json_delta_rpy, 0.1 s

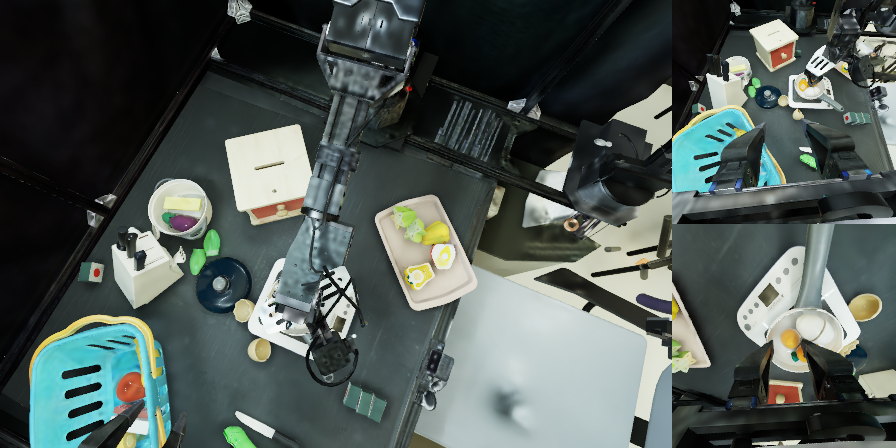R -51 -14 66, 0 -1 -100, 64 77 -1, 40. L 52 205 214, 11 -78 -62, -99 -14 0, 52. Camera -108 -1 700, 11 -24 -96, -91 -41 0

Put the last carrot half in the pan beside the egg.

{"right": {"position": {"x": -0.3, "y": -12.7, "z": 19.7}, "rotation": {"roll": 0.1, "pitch": 0.0, "yaw": -0.2}, "grip": 0.78}}
